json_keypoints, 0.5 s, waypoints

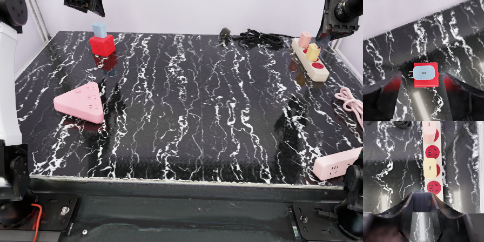R 516 -404 135, 75 0 -66, -3 -100 -3, 28. L 625 318 152, 76 -31 -58, -38 -92 -1, 70. Camera -201 4 464, 71 1 -70, 3 -100 1
{"right": {"points": [425.8, -403.3, 214.7, 516.4, -380.0, 135.9, 514.7, -427.4, 134.2]}, "left": {"points": [534.4, 354.7, 221.8, 608.0, 276.2, 152.2, 642.2, 359.3, 152.6]}}

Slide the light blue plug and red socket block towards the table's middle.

{"right": {"points": [435.2, -422.5, 169.4, 526.3, -402.2, 92.0, 525.8, -436.5, 90.1]}, "left": {"points": [540.6, 349.8, 169.5, 615.4, 273.2, 98.7, 646.9, 358.7, 98.1]}}
